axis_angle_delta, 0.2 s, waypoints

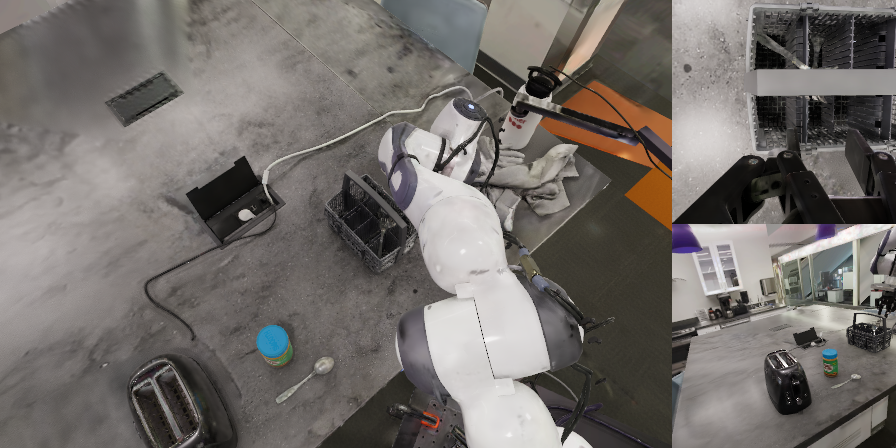R 379 -513 201, 20 14 -97, 89 -43 12, 40. Camera 274 85 1219, 20 -42 -89, -91 -42 -1

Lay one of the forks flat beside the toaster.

position: 0.4 1.0 -1.8; rotation: 0.70 -0.36 0.62 3.3
